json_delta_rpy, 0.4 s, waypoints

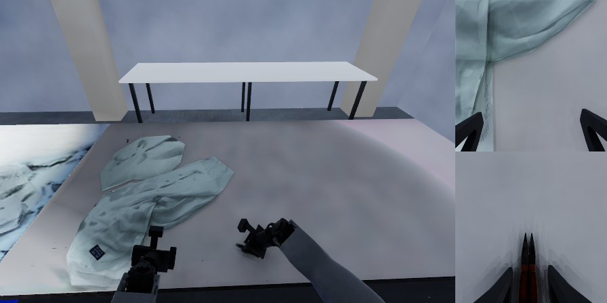R 654 -15 15, 25 56 -79, 92 -40 0, 32. L 598 302 85, 77 9 -63, 0 -99 -15, 89. Base. Camera 154 62 828, 81 -1 -58, 0 -100 0

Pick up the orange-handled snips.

{"right": {"position": {"x": -1.4, "y": 1.6, "z": -0.7}, "rotation": {"roll": -1.8, "pitch": 1.0, "yaw": -0.2}, "grip": 0.39}, "left": {"position": {"x": 0.1, "y": 0.0, "z": -0.2}, "rotation": {"roll": 0.0, "pitch": 0.0, "yaw": -0.1}}}
